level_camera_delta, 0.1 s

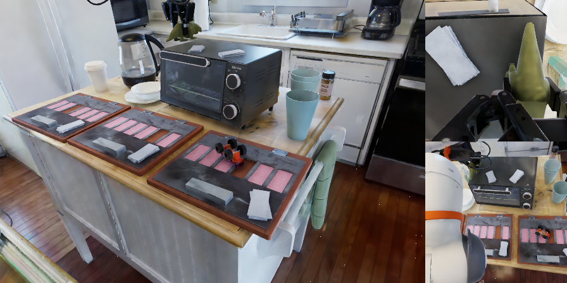R -117 155 993, 2 100 2, -75 0 66, 42. Camera 410, -2 52 85, 100 3 0

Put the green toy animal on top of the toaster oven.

R508517493497499502460
